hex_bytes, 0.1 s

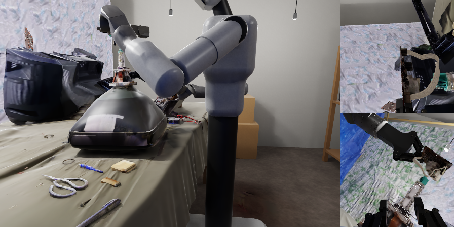R -87 19 1107, -66 -53 -54, -13 -62 78, 35. L -232 -118 1061, -15 6 99, 3 100 -6, 2. Camera 359, 0 21 98, 100 0 0

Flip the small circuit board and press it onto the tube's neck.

80080080080080080081A81284A804800800800FFF
